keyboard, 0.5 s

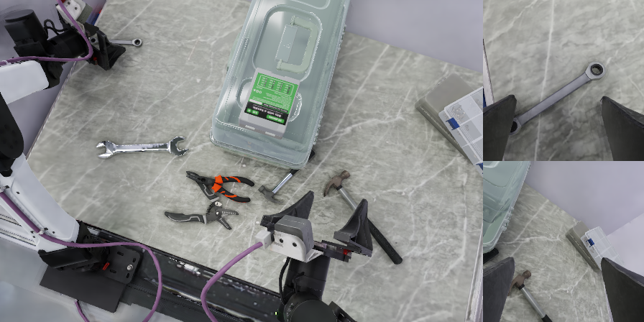R 158 517 44, 27 1 96, 74 -64 -21, 89. L -338 723 479, 56 38 73, 80 0 -60, 88. Camera 763, 1 98 21, 100 -1 0

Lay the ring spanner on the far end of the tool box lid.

L> a2 f20 w6 q1
